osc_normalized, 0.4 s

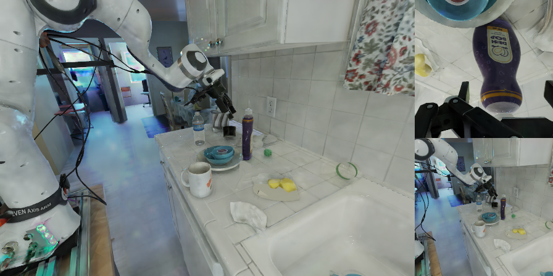R 718 16 210, 37 -40 -84, 73 69 -1, 88. Camera 217 -603 439, 46 80 -39, 85 -52 -7

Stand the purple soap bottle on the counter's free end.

[0.117, -0.139, -0.088, -0.004, -0.001, -0.007, -0.99]
